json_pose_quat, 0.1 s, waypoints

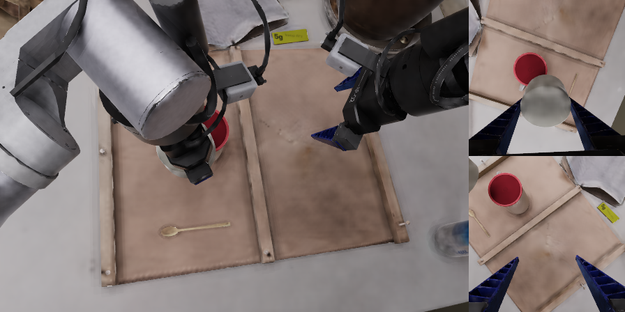R 403 -105 165, 25 33 -91, 81 -59 1, 102. L 360 133 174, 10 -28 -95, -94 -35 1, 82. Camera 163 186 700, 30 -21 -93, -14 -97 18
{"right": {"position": [0.403, -0.105, 0.165], "rotation": [0.094, -0.870, -0.444, -0.192], "gripper": 0.102}, "left": {"position": [0.360, 0.133, 0.174], "rotation": [0.089, 0.812, -0.564, 0.123], "gripper": 0.082}}

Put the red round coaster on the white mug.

{"right": {"position": [0.401, -0.140, 0.171], "rotation": [0.095, -0.872, -0.438, -0.195], "gripper": 0.103}, "left": {"position": [0.388, 0.113, 0.170], "rotation": [0.059, 0.816, -0.570, 0.081], "gripper": 0.065}}
